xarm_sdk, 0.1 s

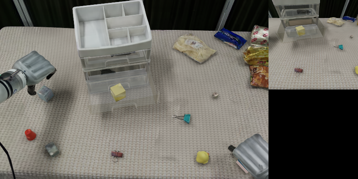R 250 -314 15, 1 0 -100, 79 62 0, 63, tips -27 92 125, -41 143 140, -36 84 80, -50 86 65, -64 81 48. L 454 313 71, 6 12 -99, 90 -44 0, 58, tips -1 89 129, 15 136 148, 18 85 84, 34 85 74, 52 85 66. Camera 2 -1 712, 57 2 -82, 5 -100 1
right.set_servo_cartesian([250.3, -313.8, 15.1, 179.8, 0.3, 128.1])
right.set_gripper_position(511)
right.move_thumb(-27.2, 92.4, 124.6)
right.move_index(-40.8, 143.3, 139.8)
right.move_middle(-36.3, 83.5, 79.7)
right.move_ring(-49.7, 85.7, 64.9)
right.move_little(-63.9, 80.7, 48.1)
left.set_servo_cartesian([454.0, 313.0, 71.0, -179.9, -7.9, 64.0])
left.set_gripper_position(477)
left.move_thumb(-1.2, 89.0, 128.9)
left.move_index(15.3, 136.0, 148.1)
left.move_middle(18.3, 85.0, 83.7)
left.move_ring(34.1, 85.3, 74.1)
left.move_little(52.0, 84.9, 65.6)

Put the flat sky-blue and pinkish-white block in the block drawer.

right.set_servo_cartesian([250.3, -313.9, 15.1, 179.8, 0.3, 128.1])
right.set_gripper_position(506)
right.move_index(-40.8, 143.2, 139.8)
left.set_servo_cartesian([453.8, 313.0, 71.1, -179.9, -8.0, 64.0])
left.set_gripper_position(465)
